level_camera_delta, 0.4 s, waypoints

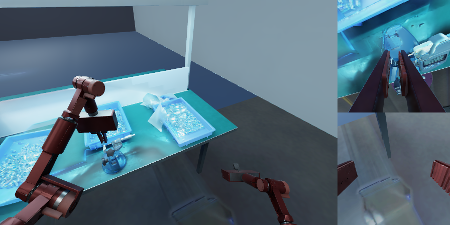R 379 827 492, -2 75 66, 100 2 1, 92. L -311 530 476, 1 100 0, 99 -1 10, 9. Base. Camera 644, 0 61 79, 100 0 0

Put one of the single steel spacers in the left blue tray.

R500500500500500500500 L436496460501520504491 B500500499
